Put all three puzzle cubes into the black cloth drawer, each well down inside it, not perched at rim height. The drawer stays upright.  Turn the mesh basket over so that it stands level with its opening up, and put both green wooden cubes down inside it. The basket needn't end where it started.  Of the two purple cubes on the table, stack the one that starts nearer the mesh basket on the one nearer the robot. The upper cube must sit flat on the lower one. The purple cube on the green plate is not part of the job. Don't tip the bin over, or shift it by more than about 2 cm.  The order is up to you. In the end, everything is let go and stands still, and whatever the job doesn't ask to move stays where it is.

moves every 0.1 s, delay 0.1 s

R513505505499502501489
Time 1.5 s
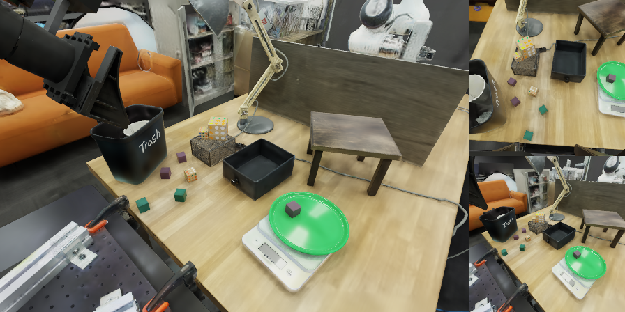C536 R448548346547569555577499436073

R527511509499505503489
R530515512498505504500
R531527511496507506500
R530531513495507506500
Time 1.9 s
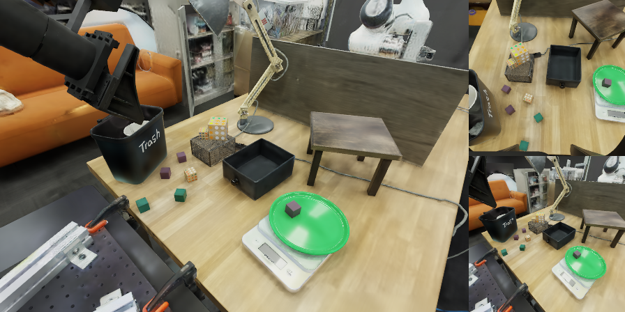C536 R456550349549570553574499433063

R533531514495508505500
R526535518495508506500
R520538521495507506500
R515540525495507506500
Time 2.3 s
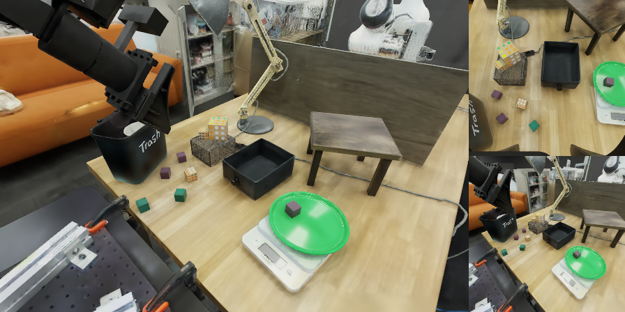C536 R465558356549573548570500429063

R509530517496505505500
R503532518496506505500
R502534521497507504500
R502541526496508505500
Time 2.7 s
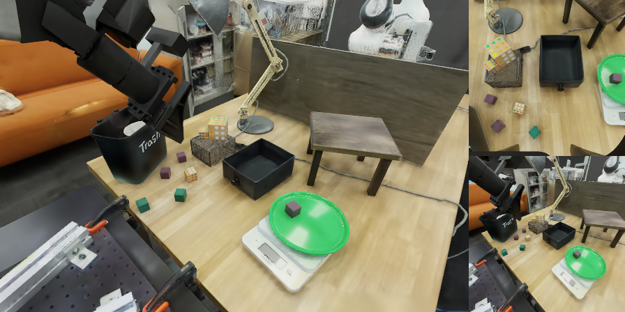C536 R468565362549575544567501425063

R497549525494508507500
R494549524494509506500
R493546524495509505500
R492544524495510505500
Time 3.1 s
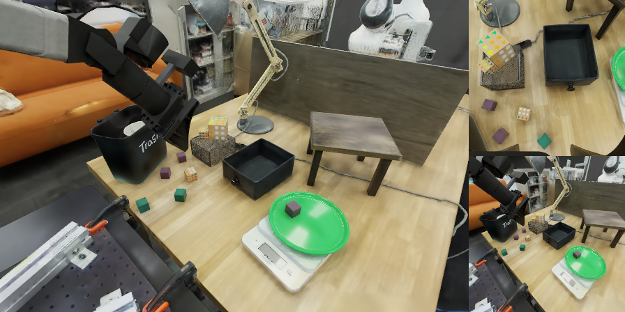C536 R466580372547580537561501421063

R492545523495510506500
R493544520495510505500
R494536512496508504500
R494531509496507504500
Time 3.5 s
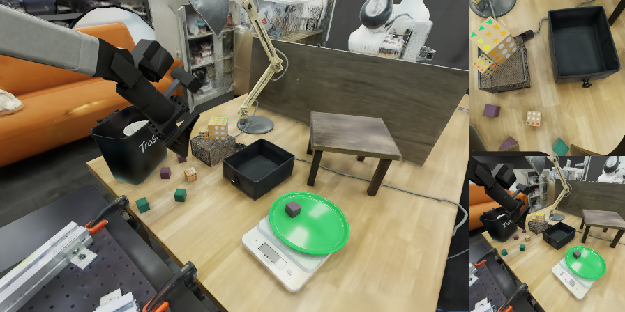C536 R464589378546583531555501417063

R495527510496506503500
R495527511496505503500
R492529507495504504500
R492529503495504504500
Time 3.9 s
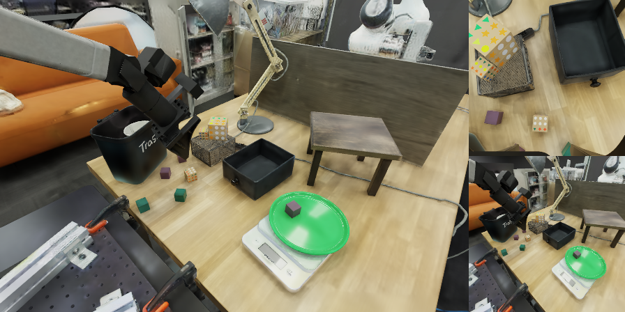C536 R464592383546584530552502415063

R494527501495504503500
R494525501495503503500
R494524502495502503500
R493525502495502503500
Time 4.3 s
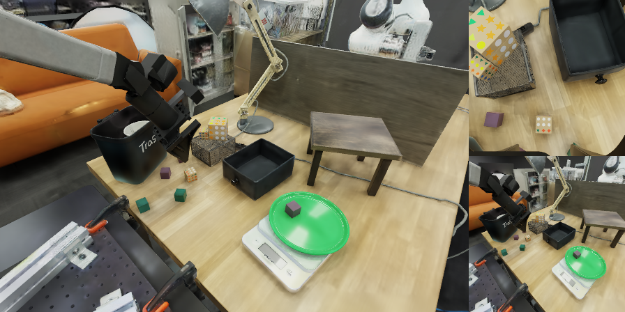C536 R464595384546584528550502414063

R493525501495502503500
R493523499495502503500
R494520497495501503500
R494518496495501502500
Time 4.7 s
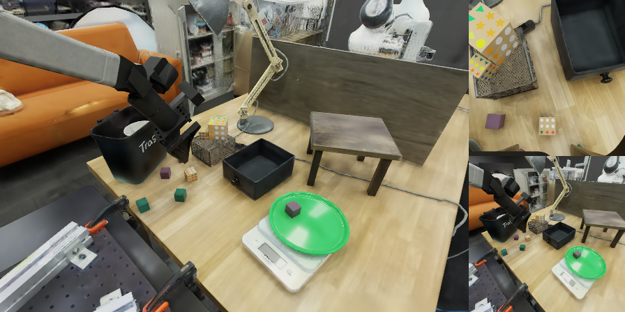C536 R463597385545585528549502413063

R495518497495501502500
R495518496495501502500
R495516496496500502500
R496510497
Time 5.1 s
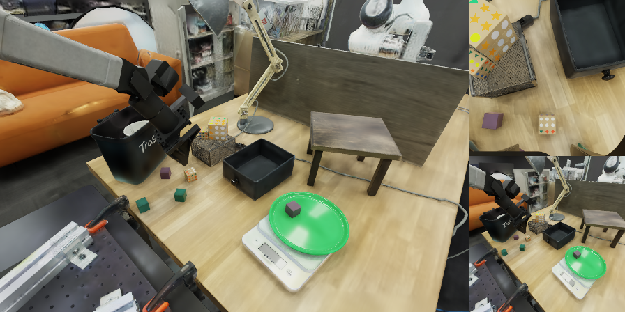C536 R463600385544586525549500413063

R498504498
R499503498
R499503498
R499503498
R499503498
R499503498
R499502498
R499502498
R499502498
R499502498
R499502498
R499502498
R499502498
R499502498
hold
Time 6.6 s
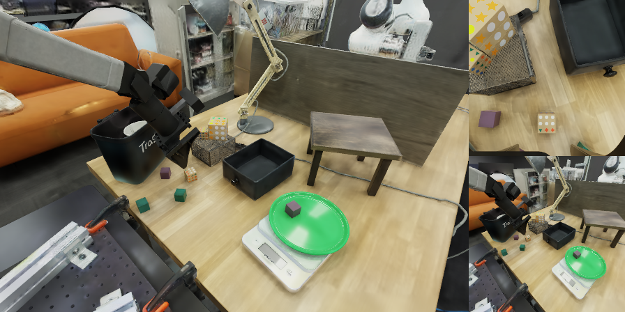C536 R462601384544587524549499413063

hold
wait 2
R509509500
R516516500501501499500
R517518499
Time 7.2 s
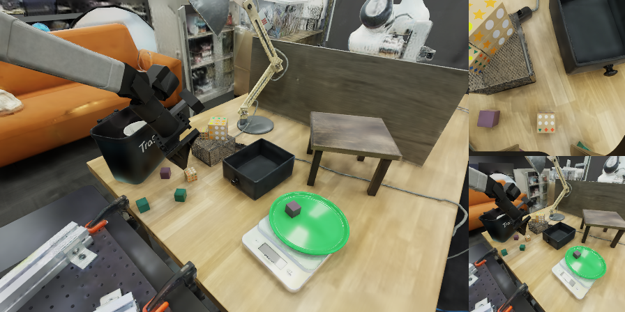C536 R463604385545586525549500413063

R514519498
R513516499
R511515501
R510513502
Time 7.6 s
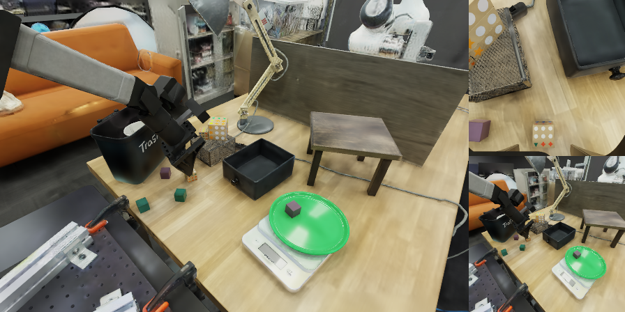C536 R466610385545586523548499412063

R509509503502500500500
R510506503
R508504504
R505505504
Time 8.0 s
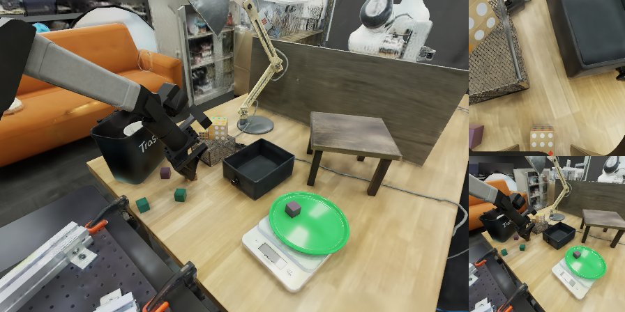C536 R467612385545586523548499412063

R503506505
R503505505
R503502505
R504500504
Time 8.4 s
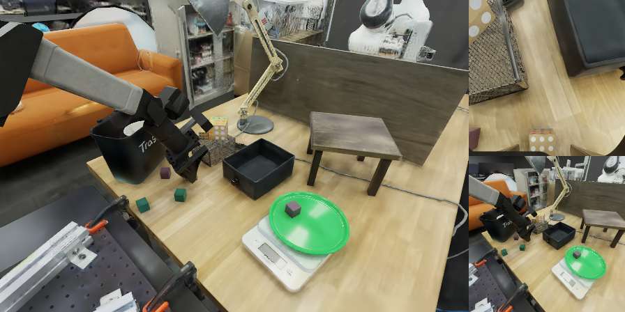C536 R467615385545587523548499412063

R504498504
R504498504
R504498504
R503498504
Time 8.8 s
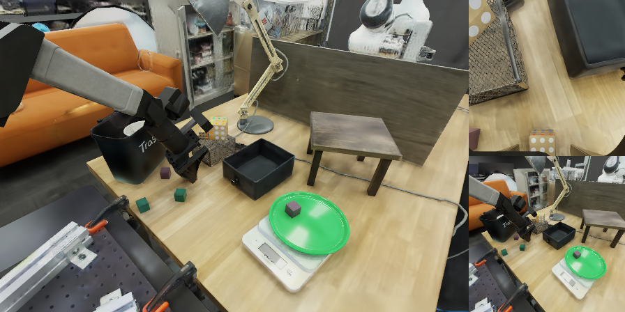C536 R467615386545586524548499412063

R502498503
R502498503
R503497503
R503498502
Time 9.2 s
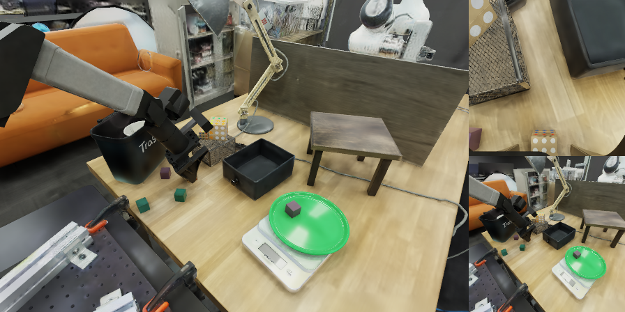C536 R467615386544586524548500412063

R503498502
R503497502
R503497502
R502497503
R502497502
R501498501
hold
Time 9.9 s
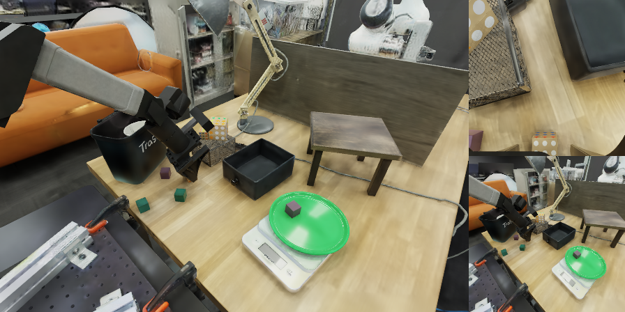C536 R467614387545586525548501412063

hold
hold
R500500500500500499460
R500500500500500499460
R500500499500500500460
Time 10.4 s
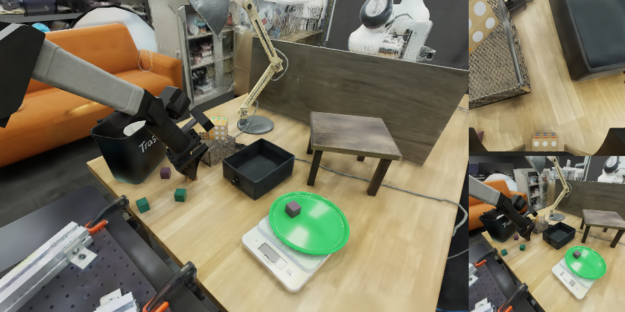C536 R467614387545586525548501412027

R499501498499500500473
R499501498499500500475
R499501498499500500475
R499501498499500500475
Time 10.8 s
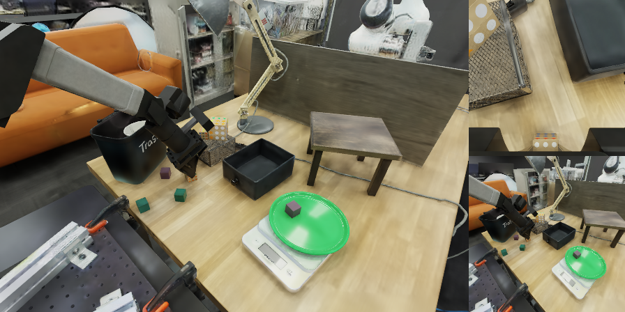C536 R467614386544586525548500412026

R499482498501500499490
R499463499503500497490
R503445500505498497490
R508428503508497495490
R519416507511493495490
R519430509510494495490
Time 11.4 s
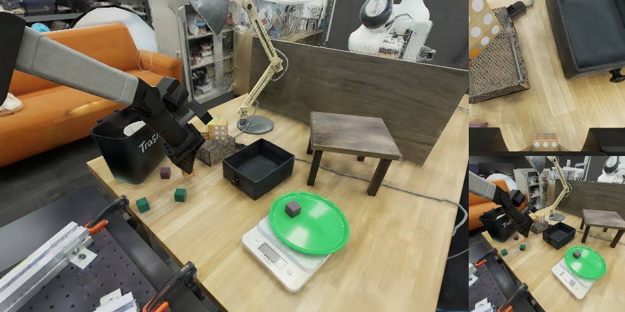C536 R468604385544586525550500413026

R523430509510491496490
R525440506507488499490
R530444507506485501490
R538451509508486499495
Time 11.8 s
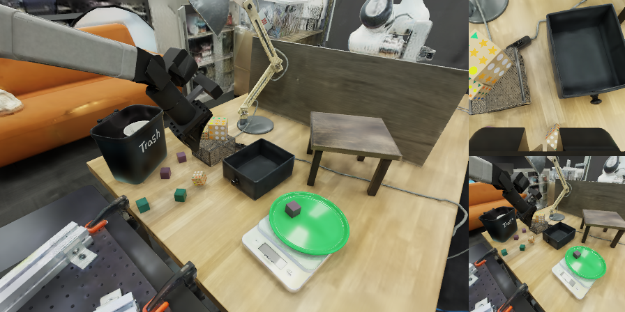C536 R477586385542584533556505417000

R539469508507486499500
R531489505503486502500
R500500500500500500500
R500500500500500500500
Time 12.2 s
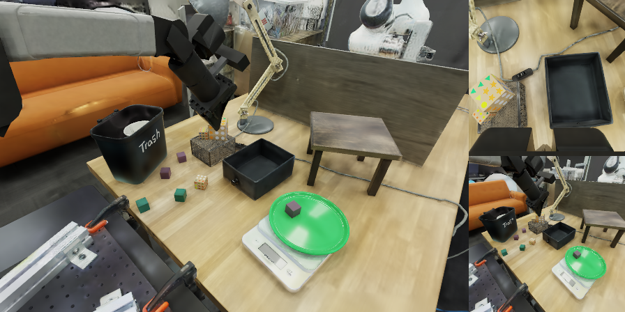C536 R490578386541582540561508421000

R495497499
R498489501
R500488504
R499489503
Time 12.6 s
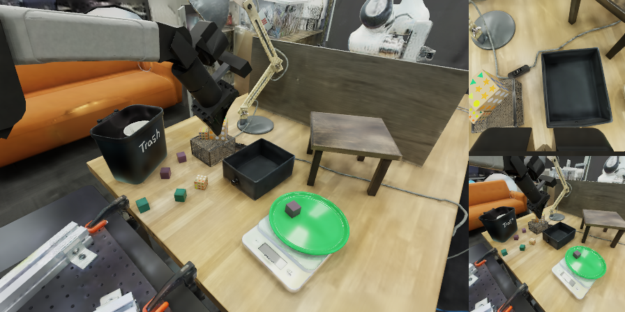C536 R489579385541582539561508421000

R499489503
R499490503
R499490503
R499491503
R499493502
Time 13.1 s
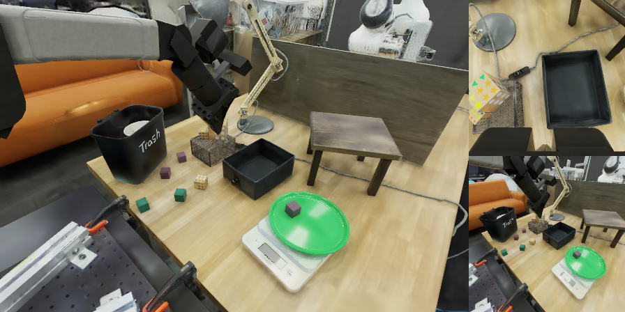C536 R489578385541582540561508421000

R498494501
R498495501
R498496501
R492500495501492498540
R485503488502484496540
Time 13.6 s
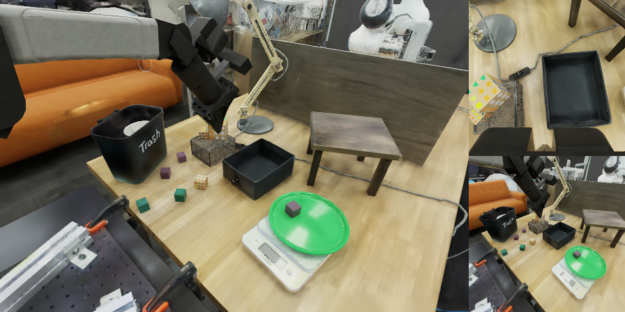C536 R490578386542581541561508421009

R478516482500477497540
R477527479498474498532
R477538479496472499515
R478544476495471499506
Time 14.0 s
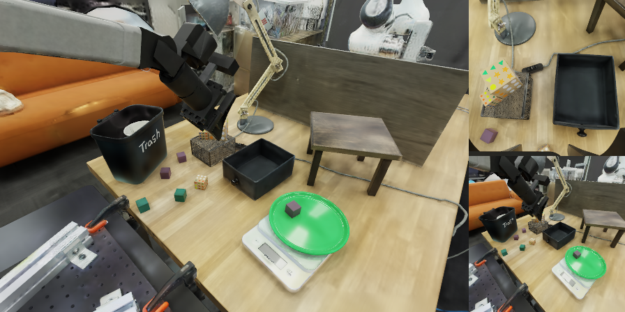C536 R482584382533578553580506440064

R481543477496473499500
R484535480497476499500
R486527484498479499500
R491516488499485498500
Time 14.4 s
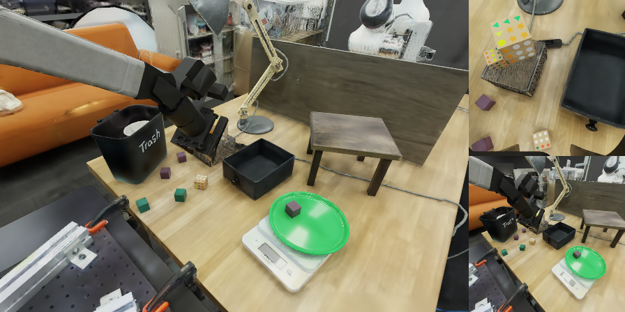C536 R477594378522580556590505457063

R492514488500487498500
R493514488500489499500
R493514487499490500500
R494514487499491500500
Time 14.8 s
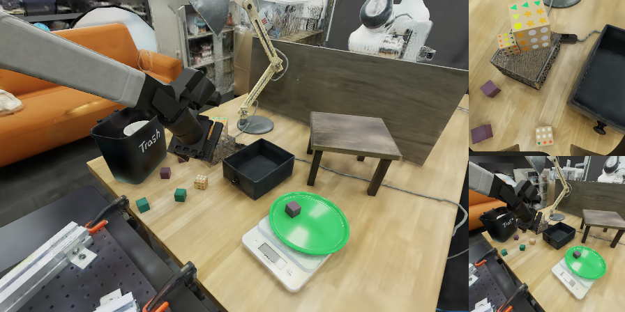C536 R475597376517580558595504468063

R494514488499492500500
R494515488499493500500
R494515488499493500500
R494516488499493500500
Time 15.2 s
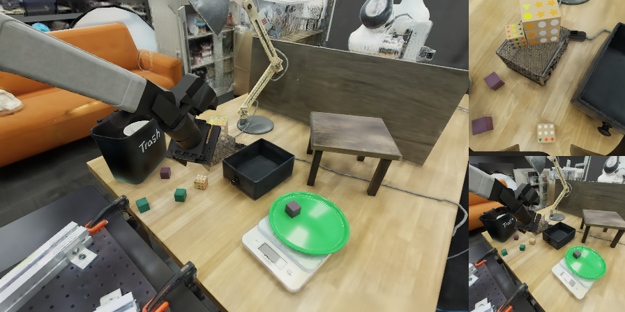C536 R474599376514579559596503474063

R495514488499495500500
R496511489499497501500
R497509490
R498508490
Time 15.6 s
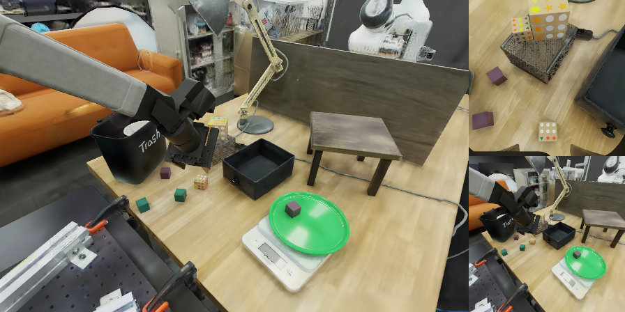C536 R473600375512579560597503477063

R498509490
R498509490
R498507492
R499503496
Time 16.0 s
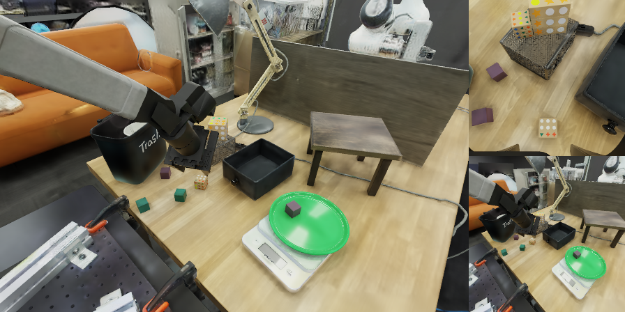C536 R473602373511580559597504477063

hold
hold
hold
R500510505
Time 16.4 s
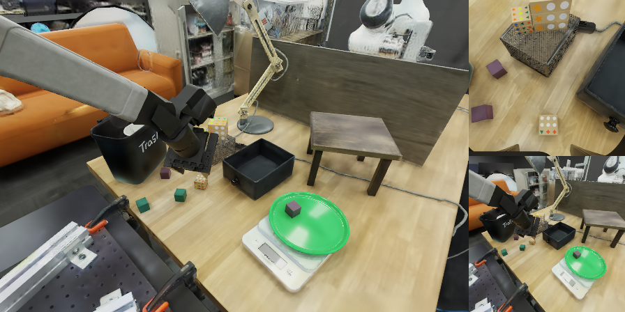C536 R473603373511580560598503478063

R500519510500500499500
R498524510
R495533507497500502500
R491540506495501503500
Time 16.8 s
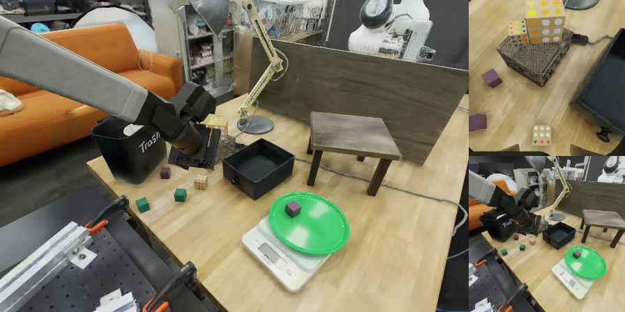C536 R476601376515576564598499478063

R489542505494501504500
R489537503494501504500
R492534501495502504500
R494532501495502503500
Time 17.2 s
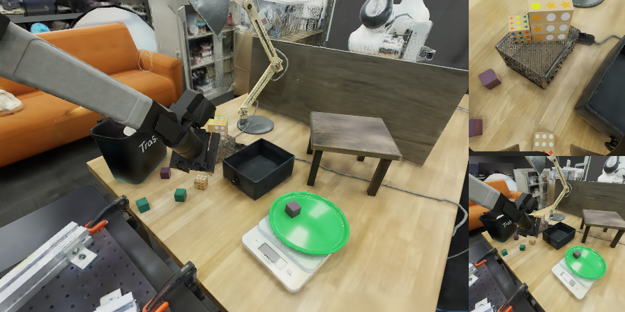C536 R476606379515575564598498480063

R494533501495502504500
R494533500495502504500
R496531500496502503500
R497527500497501503500
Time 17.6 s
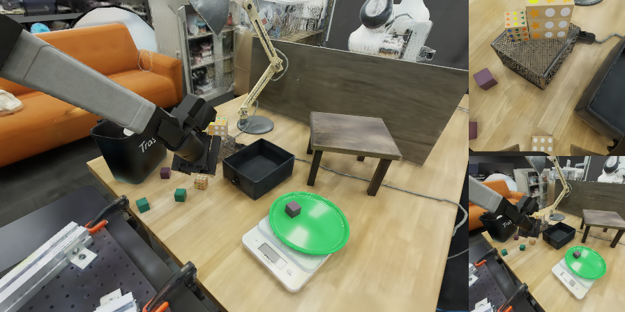C536 R477608379516575564598497479063

R496526499497501503500
R495527498496501504500
R494527497495501505500
R493527496495501505500
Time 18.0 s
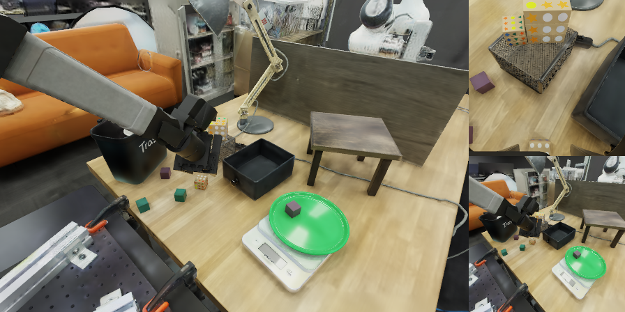C536 R477609380516574565598497479063

R494525497496501505500
R494524497496501504500
R493524497496501504500
R494520497496501504500
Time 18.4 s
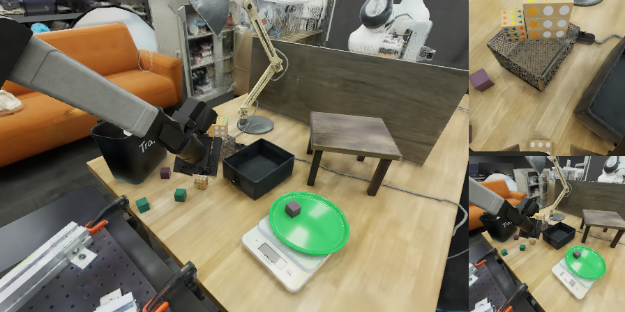C536 R476613379514576563598499479063

R496512499498501502500
R499504501
hold
hold
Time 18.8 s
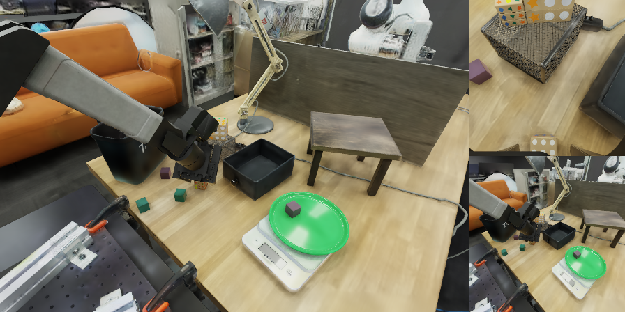C536 R475615379513577562598500479063

hold
hold
hold
hold
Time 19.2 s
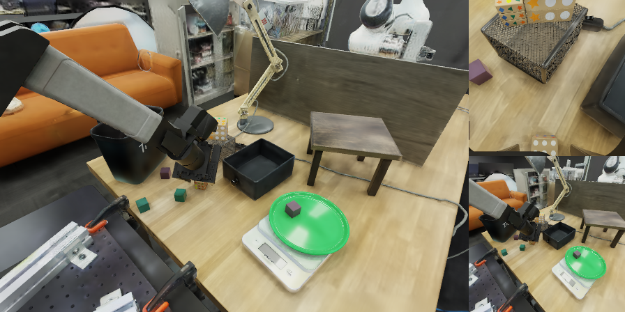C536 R475615379514577562598500478063

R501499501500500500460
R500499501500500500460
R500499501500500500460
R501499501500500500473
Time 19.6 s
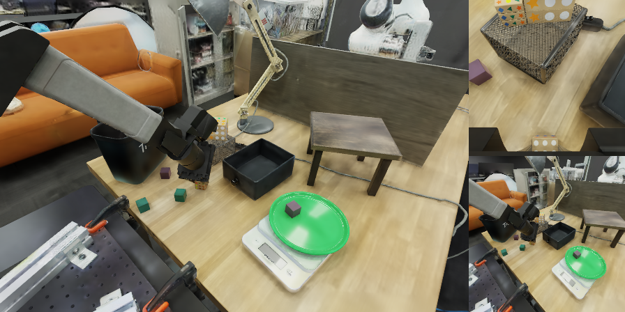C536 R475615379514577562598500478026

R501499501500500500475
R501499501500500500475
R501499501500500500475
R502479498501500499490
R504460495503500497490
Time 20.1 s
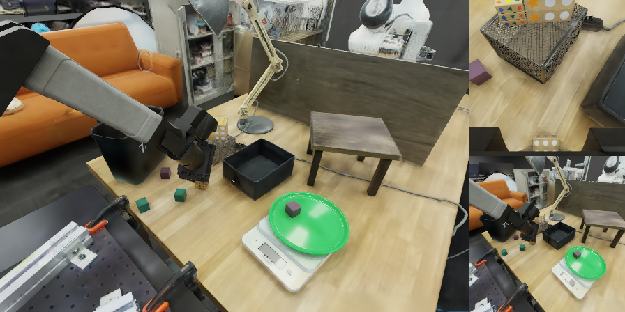C536 R475615378513578561598500478026

R511439493504503496490
R519418493507505494490
R522425500508505492490
R528420501510508492490
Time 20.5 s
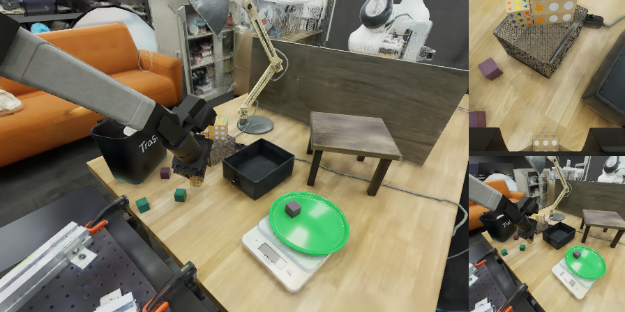C536 R475604376513579560597501477026

R525421497507511496490
R526421495506514499490
R525434498507511497490
R527432499507512496490
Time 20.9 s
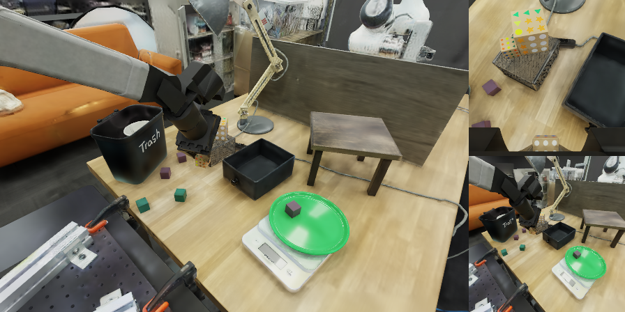C536 R481587376518578560594504466026

R531445501505512499490
R541452508505514499490
R539470508504511499490
R534500507501511502490
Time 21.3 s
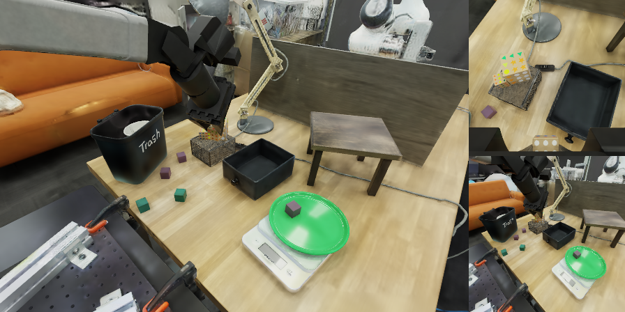C536 R492572381526575561590504457026

R532518509500511504490
R529517510501510503490
R528518509501510503490
R529516510502510501490
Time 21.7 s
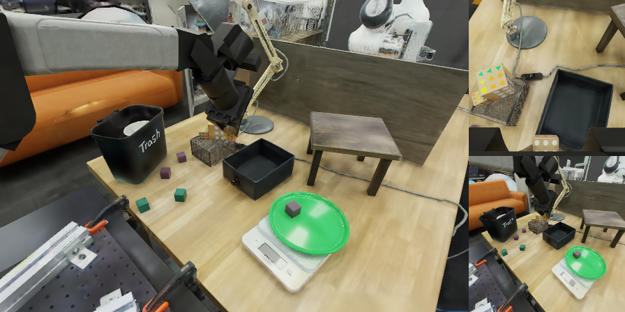C536 R499580386528576558586507449026

R528513510503510500490
R524522507502509501490
R522528506502508501490
R522533507503508500490
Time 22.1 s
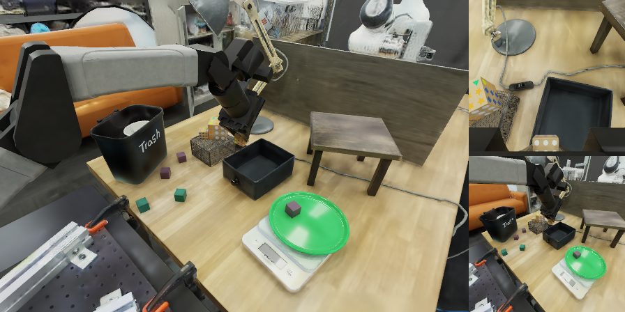C536 R506589391532575558582509443026

R516537502501506501490
R509536497500504502490
R505532494499502502490
R502529492498502503490
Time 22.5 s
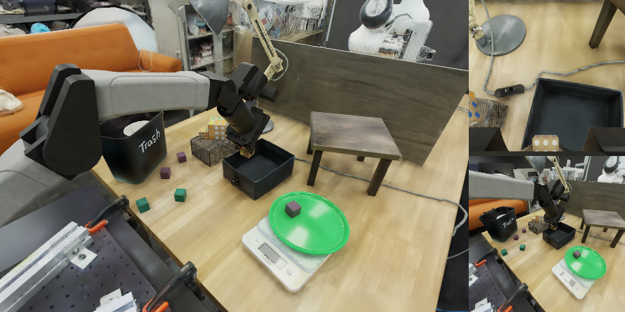C536 R509598393534574558580510441026

R500532490497502504490
R500533491497501504490
R500531490497501504490
R500525491497501503490
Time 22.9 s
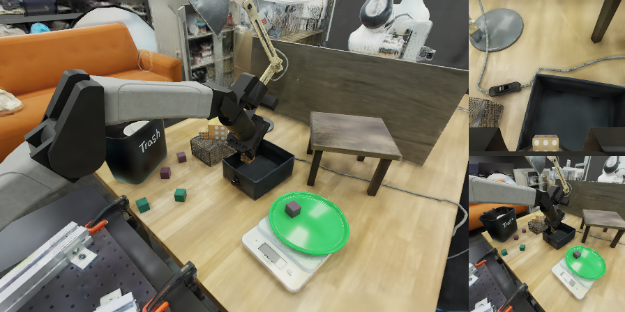C536 R508605393532576557580510441026

R501520492498501502490
R502518493
R502518492
R500519493498501503490
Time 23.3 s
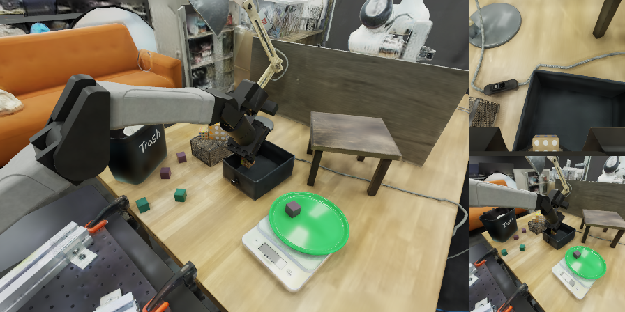C536 R509607393533575557580510441026

R499518493498501503490
R499516495498501502490
R500511495
R501507495
